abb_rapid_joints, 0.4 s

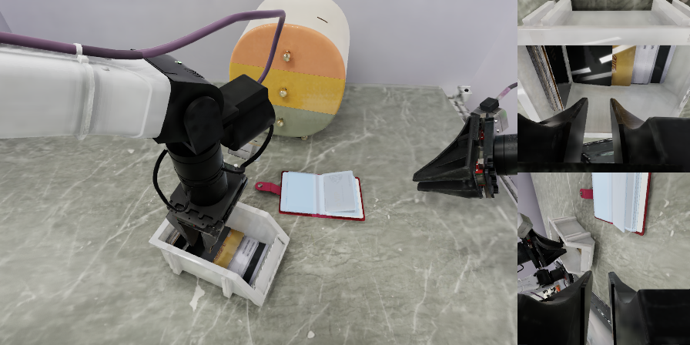R joints -22 97 63 -46 -56 -1, 314 -281 128, 40 74 -54, -7 -57 -82, 19. L joints -47 108 81 -56 -4 -22, 234 54 70, 12 -4 -99, -41 -91 -1, 23. Camera -14 -20 501, 66 -1 -75, 1 -100 3
T_ROB_R: MoveAbsJ [-22.1,97.2,62.6,-46.0,-56.3,-0.6], vmax, fine, tool0;
T_ROB_R: g_MoveTo 19.3;
T_ROB_L: MoveAbsJ [-46.5,108.4,80.9,-56.1,-3.5,-22.0], vmax, fine, tool0;
T_ROB_L: g_MoveTo 22.8;

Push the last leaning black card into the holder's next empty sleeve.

T_ROB_R: MoveAbsJ [-22.1,97.2,62.6,-45.9,-56.3,-0.6], vmax, fine, tool0;
T_ROB_R: g_MoveTo 20.4;
T_ROB_L: MoveAbsJ [-45.1,105.6,73.3,-45.9,-3.4,-20.8], vmax, fine, tool0;
T_ROB_L: g_MoveTo 8.9;
